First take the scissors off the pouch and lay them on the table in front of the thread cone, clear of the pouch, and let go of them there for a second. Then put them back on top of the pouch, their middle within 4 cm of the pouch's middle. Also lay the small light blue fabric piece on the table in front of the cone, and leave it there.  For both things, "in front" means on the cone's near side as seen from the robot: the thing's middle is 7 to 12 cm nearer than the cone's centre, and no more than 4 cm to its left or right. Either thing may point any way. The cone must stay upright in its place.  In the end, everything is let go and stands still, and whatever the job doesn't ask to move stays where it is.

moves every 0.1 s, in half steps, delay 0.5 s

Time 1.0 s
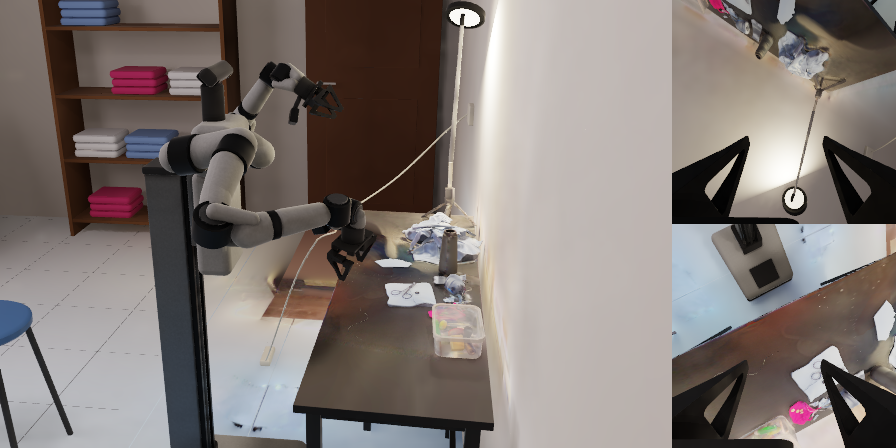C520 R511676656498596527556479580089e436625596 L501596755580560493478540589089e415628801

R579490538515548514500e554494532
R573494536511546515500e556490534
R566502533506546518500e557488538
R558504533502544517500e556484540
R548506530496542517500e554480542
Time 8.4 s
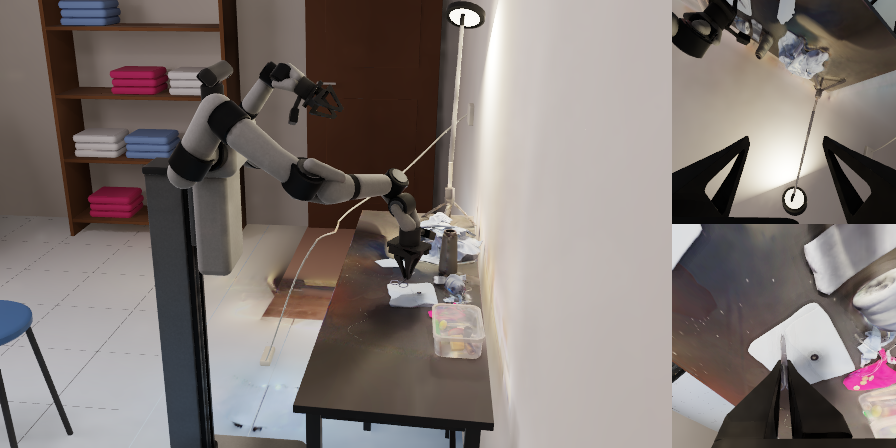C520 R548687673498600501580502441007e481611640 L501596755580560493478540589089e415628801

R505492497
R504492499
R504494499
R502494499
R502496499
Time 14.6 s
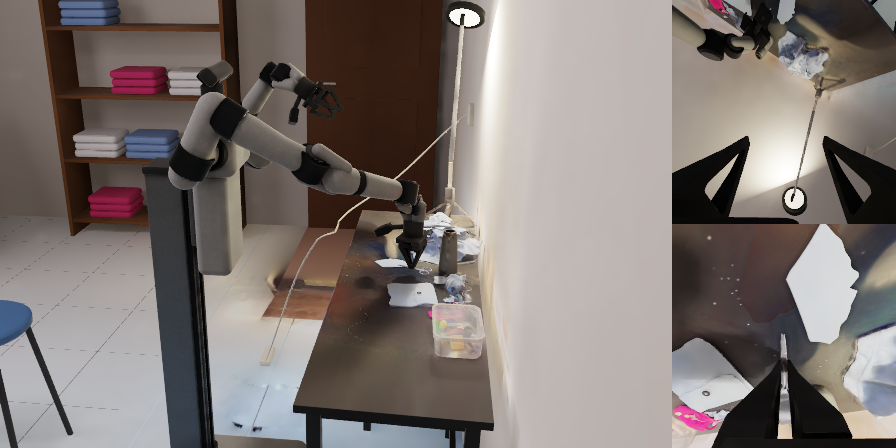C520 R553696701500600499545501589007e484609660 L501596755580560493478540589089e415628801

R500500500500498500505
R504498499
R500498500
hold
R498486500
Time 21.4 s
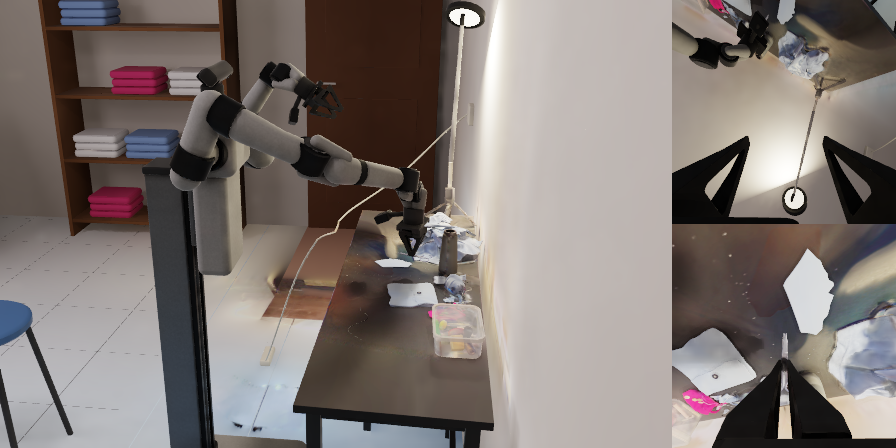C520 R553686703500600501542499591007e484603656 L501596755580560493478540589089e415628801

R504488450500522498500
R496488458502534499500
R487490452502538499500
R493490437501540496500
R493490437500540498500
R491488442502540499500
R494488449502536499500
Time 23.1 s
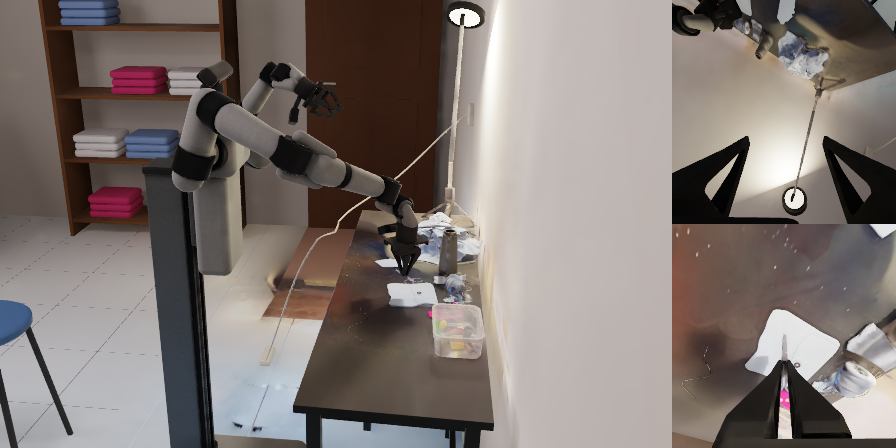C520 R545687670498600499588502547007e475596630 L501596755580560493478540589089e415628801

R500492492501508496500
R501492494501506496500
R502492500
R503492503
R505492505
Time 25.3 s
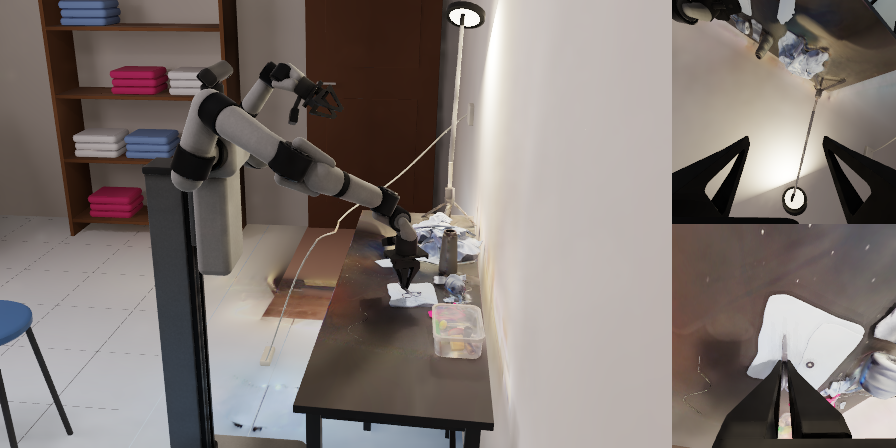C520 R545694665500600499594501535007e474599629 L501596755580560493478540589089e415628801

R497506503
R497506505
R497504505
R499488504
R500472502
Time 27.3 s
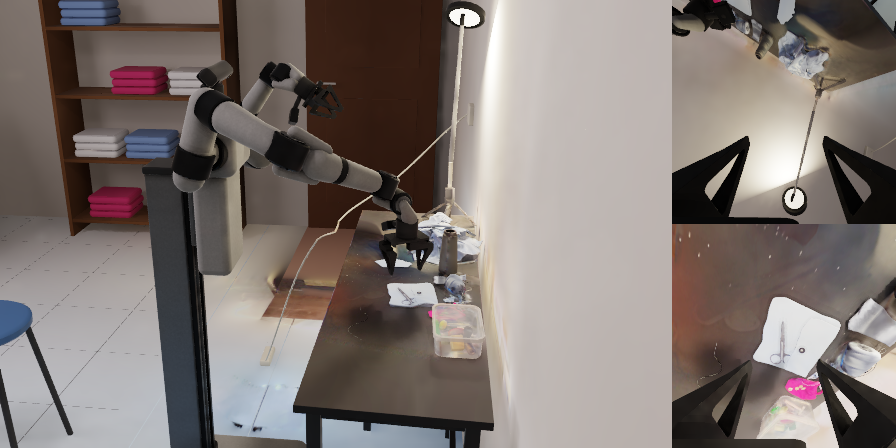C520 R545683666500600500593500538080e473593627 L501596755580560493478540589089e415628801

R517496593507460498500e523524532
R516494611509450496500e526528543
R510498618507444498500e529534550
R504498620505440497500e529538557
R495498622503438497500e527540560
R486500616500438498500e524538563
R481502604498440500500e519536564
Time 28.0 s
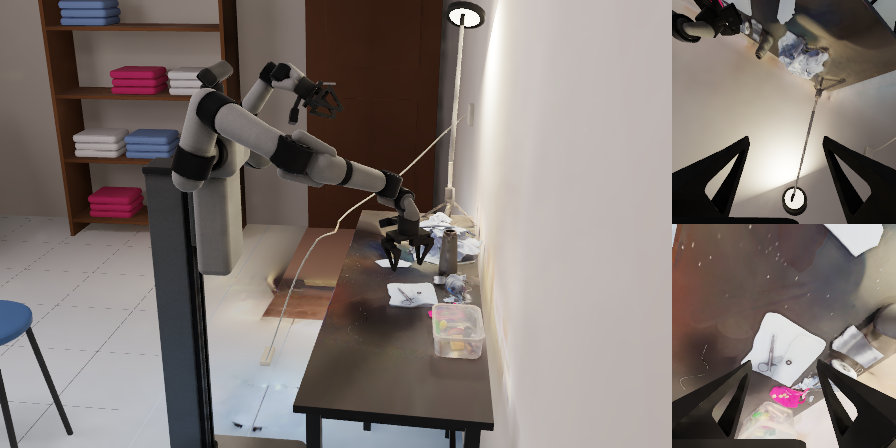C520 R547683677500600502584499554080e476596631 L501596755580560493478540589089e415628801

R478502591498444500500e515532563
R477502579498450500500e511528558
R478502565496456499500e508522551
R482502549496464499500e506518545
R485502537498472500500e504512534
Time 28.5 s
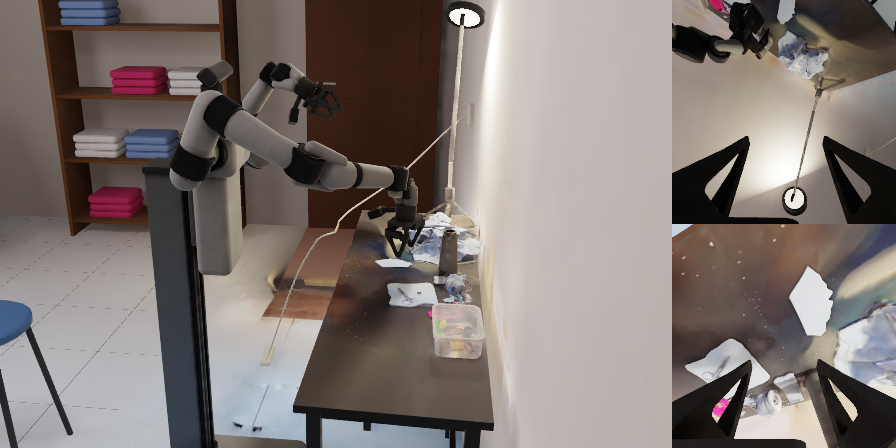C520 R547682703500600504546497589080e482605644 L501596755580560493478540589089e415628801

R490500524500484500500e501508521
R495498511500494500500e500504508
R501496504
R503496505
R503496505
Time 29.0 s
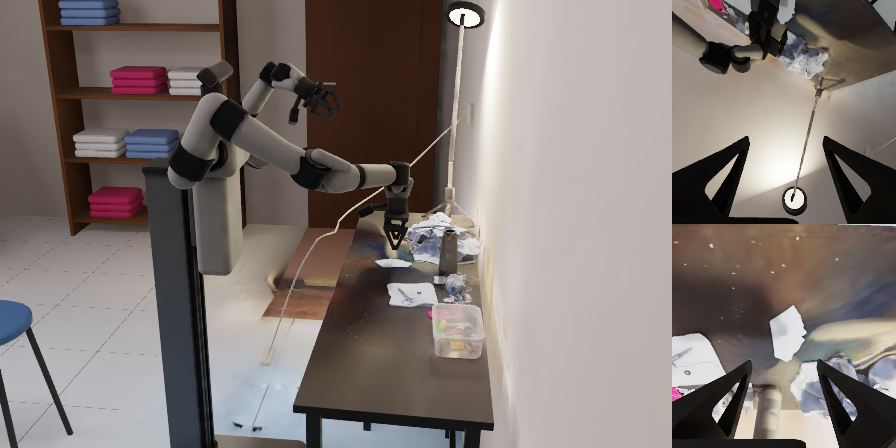C520 R542683718500600500510500600080e484610656 L501596755580560493478540589089e415628801

R501496504
R499496504
hold
hold
R500518500500498500496
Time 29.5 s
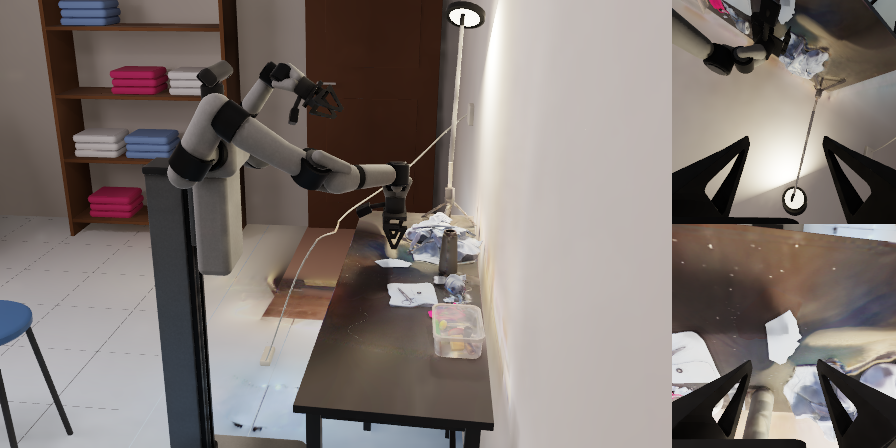C520 R541684719499600500506501600080e484611658 L501596755580560493478540589089e415628801

R500536500
R498544501
R495536503
R499516506
R499512506
R500514502
R498518500
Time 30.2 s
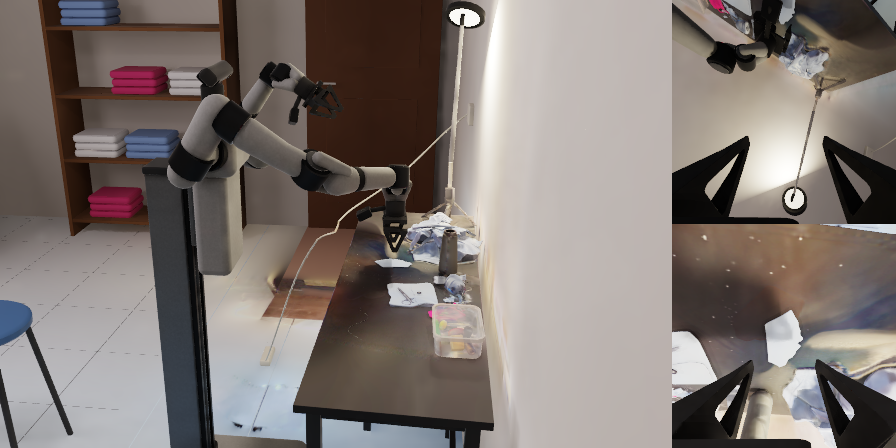C520 R542688719500600499504501600076e484613660 L501596755580560493478540589089e415628801

R498516501
R499512504
R499512504
R500512502
R498512501
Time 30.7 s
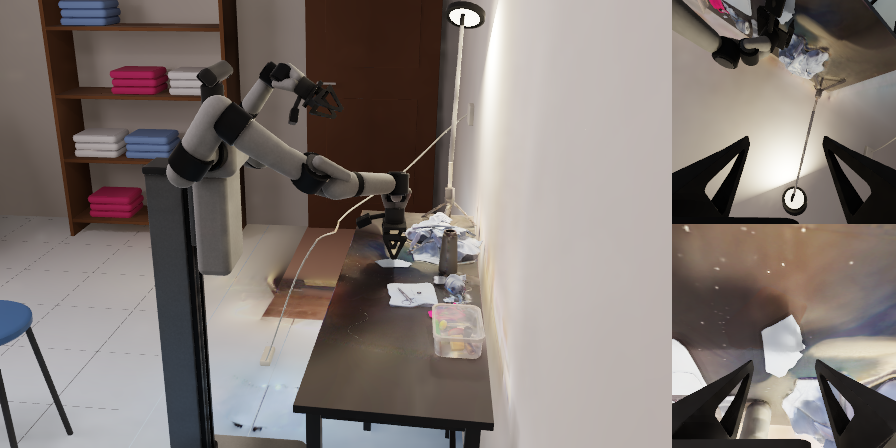C520 R541692719500600499504501600076e484615661 L501596755580560493478540589089e415628801

R500508502
R499504504
hold
hold
hold
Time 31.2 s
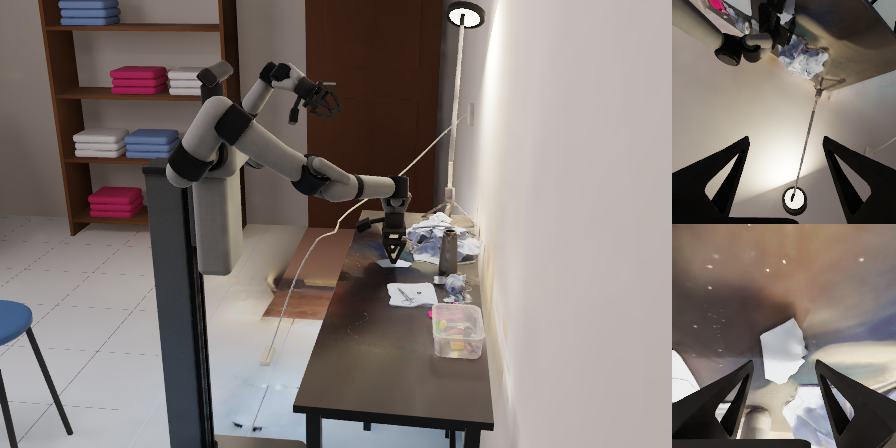C520 R541695719500600499504501600076e484616662 L501596755580560493478540589089e415628801

R499506504
R497514503
R498516500
R498516500
R500512500
R500508502
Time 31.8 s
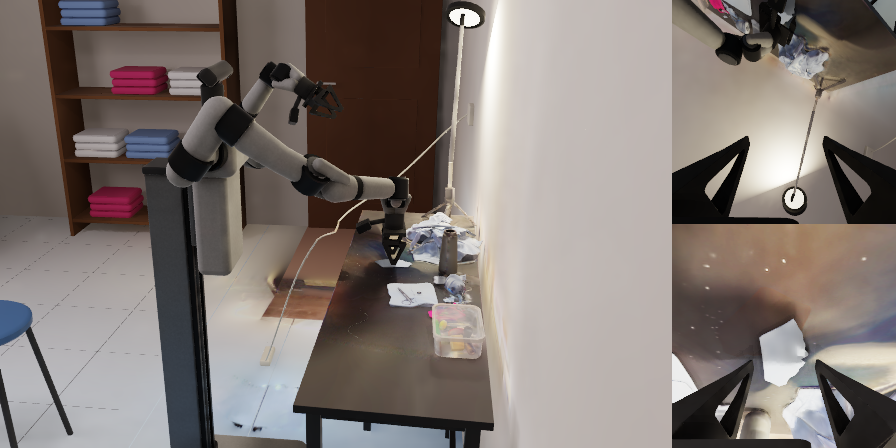C520 R541696719500600499504501600076e484616663 L501596755580560493478540589089e415628801

R500504502
hold
R500502500500500500495
R500502500500500500495
R500502500500500500491
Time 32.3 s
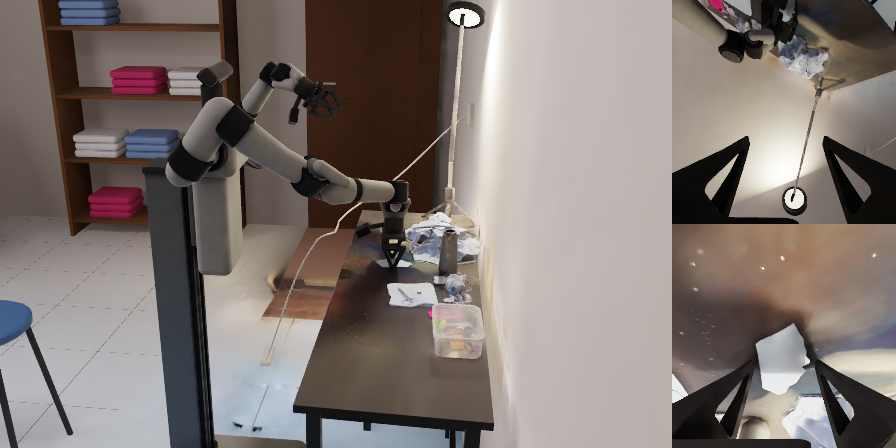C520 R541699719500600499504501600076e484618664 L501596755580560493478540589089e415628801

R499502498500500500491
R499502496500500500491
R500500498500500500491
R500500498498500500491
R500500500500500500491
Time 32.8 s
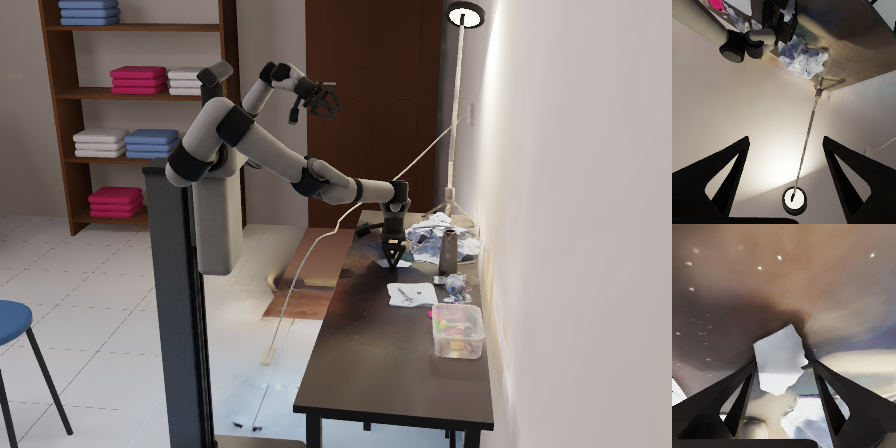C520 R541699720500600499504501600069e484618665 L501596755580560493478540589089e415628801

R500500500500500500491
R500500500500500500491
R500500500500500500495
R500500500500500500495
R500486500500500500495
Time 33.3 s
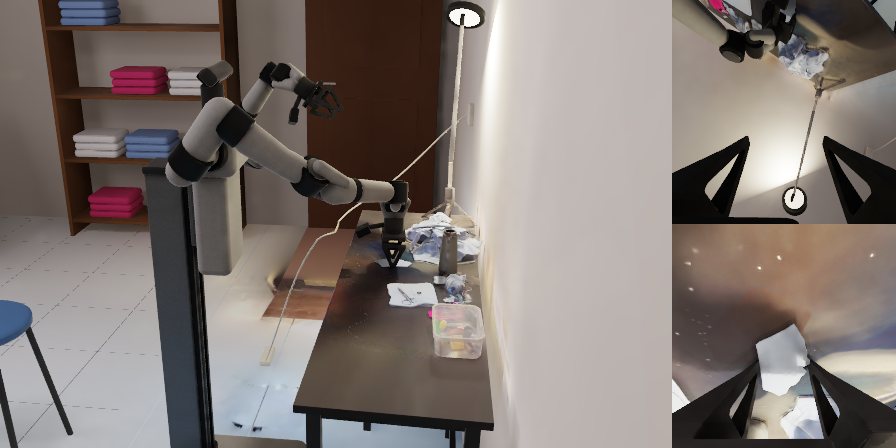C520 R541699720500600500504500600059e484618665 L501596755580560493478540589089e415628801

R500472500500500500506
R503452497
R509438496
R512458495
R510484494
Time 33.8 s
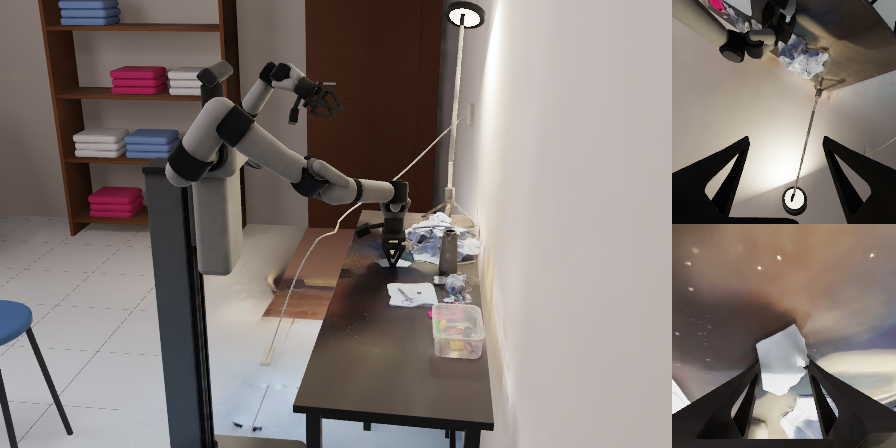C520 R541699720499600500504500600057e484617664 L501596755580560493478540589089e415628801

R505498495
R505498495
R505498495
R505498497
R503500497
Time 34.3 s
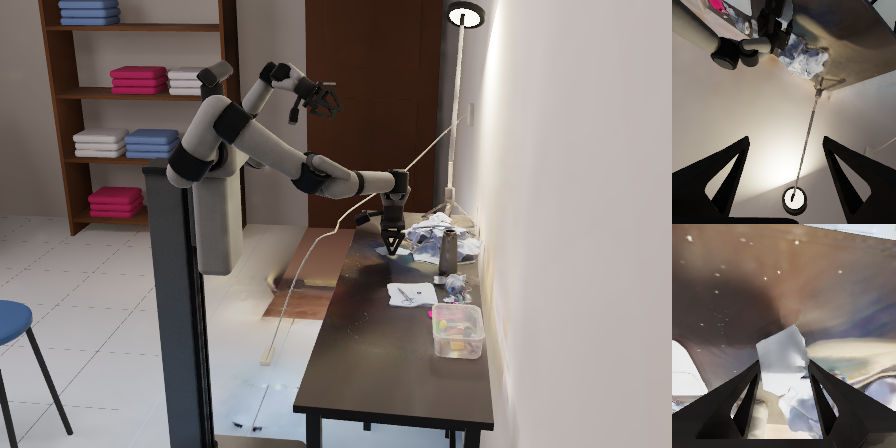C520 R540690721499600501503499600058e484614660 L501596755580560493478540589089e415628801

hold
hold
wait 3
R521502480500504500500
R543504459500510500500
R551506451500512500500
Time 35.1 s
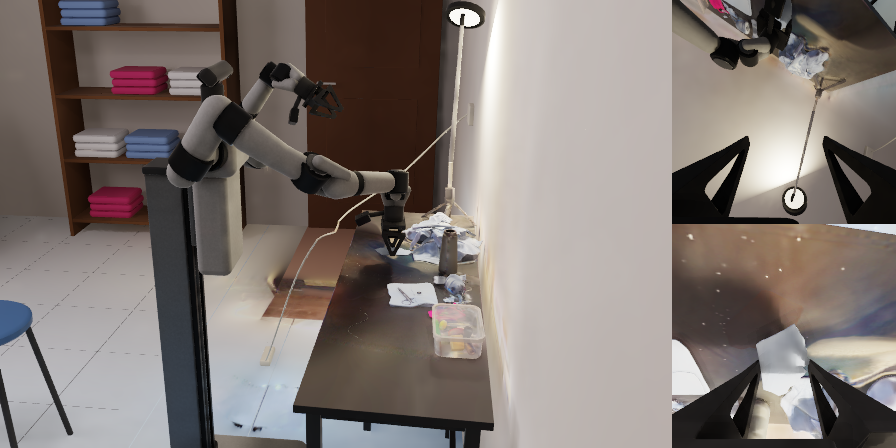C520 R541690720499600500504500600058e484614661 L501596755580560493478540589089e415628801

R543506459500510500500
R531510481504504501500
R523520491506502501500
R498540501
R487546509503496505500
R489528518503496503500
R496514517
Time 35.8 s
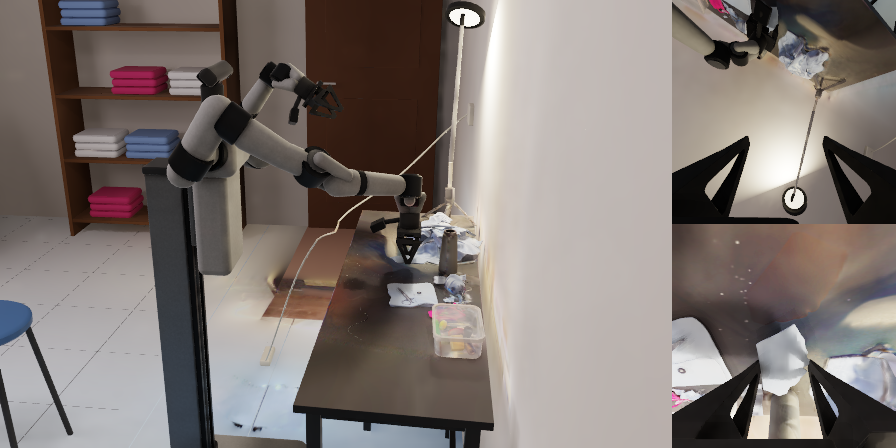C520 R553691707501600498515502599058e485613665 L501596755580560493478540589089e415628801

R495504519504496501517
R497502514504496501517
R495500513504496501511
R497498512
R495498511
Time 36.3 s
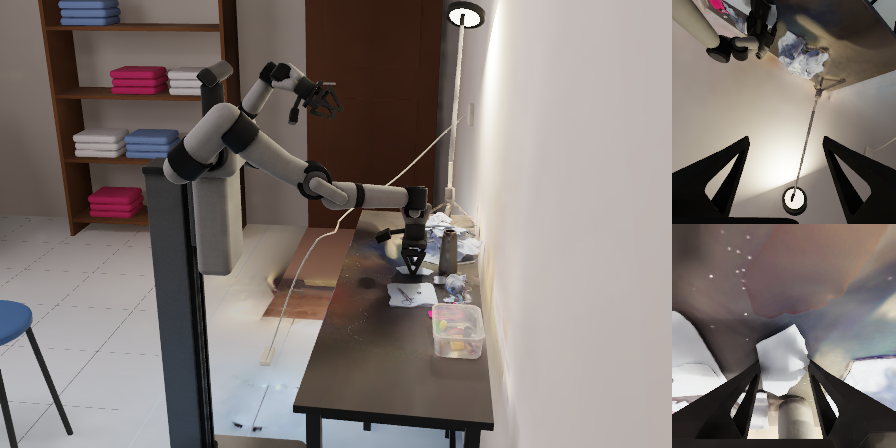C520 R555698704500600497517503599058e485621669 L501596755580560493478540589089e415628801

R496500509
R496486507
R498474501
R495440495
R496414485497504497500
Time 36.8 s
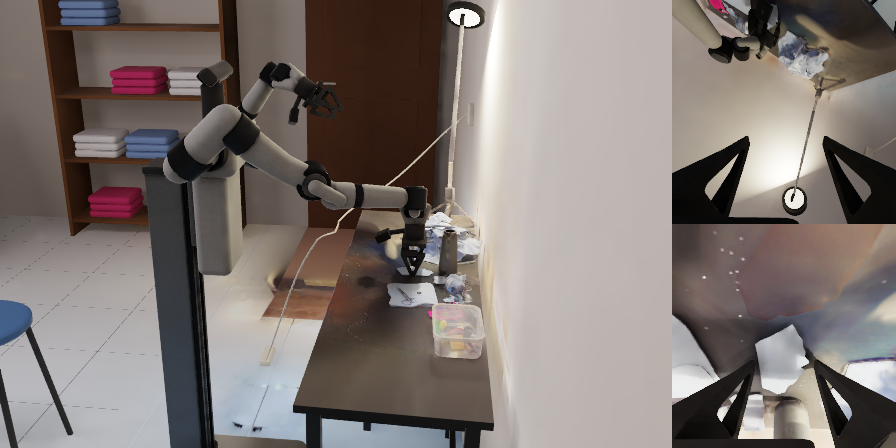C520 R555699705500600498516502599073e485621671 L501596755580560493478540589089e415628801

R483390484495504495500
R466386506498502491500
R470430513
R493468511
hold
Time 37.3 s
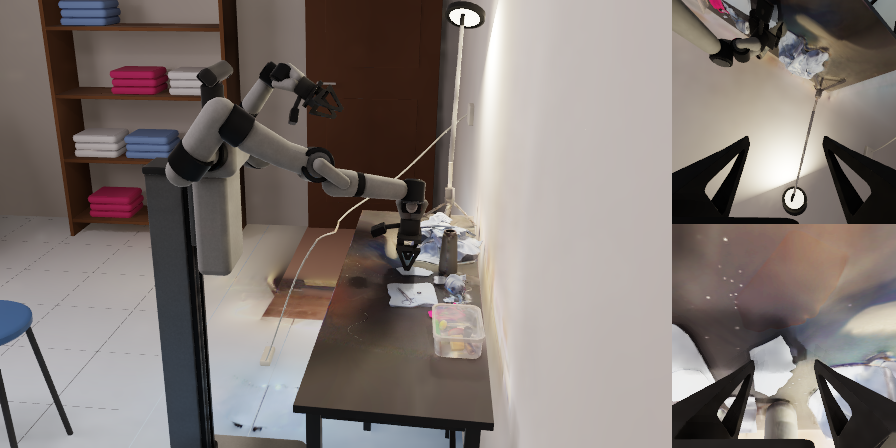C520 R550694708496600501513500599073e486609673 L501596755580560493478540589089e415628801

R498502493
R498502493
R499502496
hold
hold
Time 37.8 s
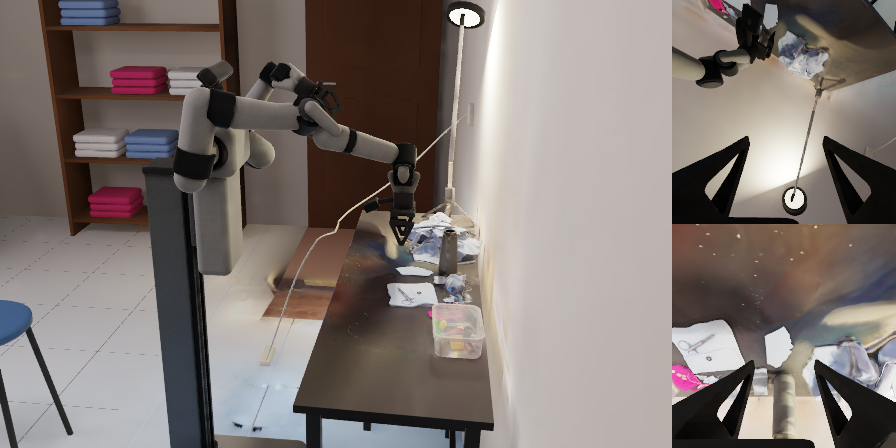C520 R546677709500600500514500599073e480584686 L501596755580560493478540589089e415628801

hold
hold
hold
hold
hold
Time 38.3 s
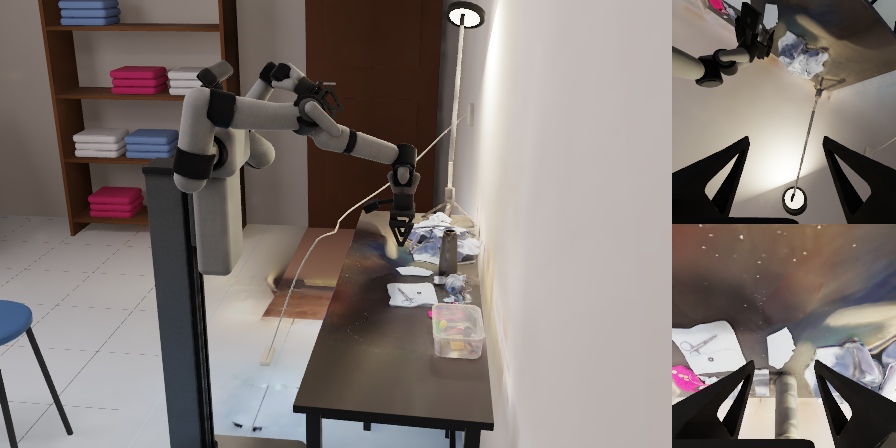C520 R546678708500600499514501599073e481584685 L501596755580560493478540589089e415628801

hold
hold
hold
hold
hold
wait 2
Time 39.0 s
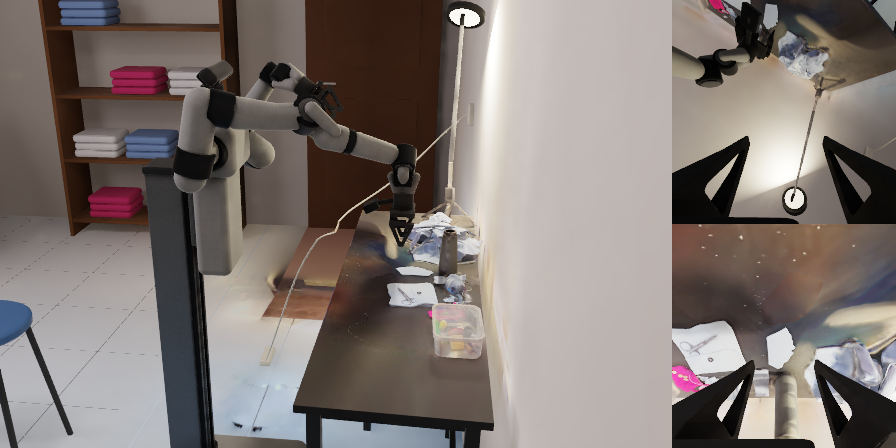C520 R546678708500600500514500599073e481584685 L501596755580560493478540589089e415628801

done
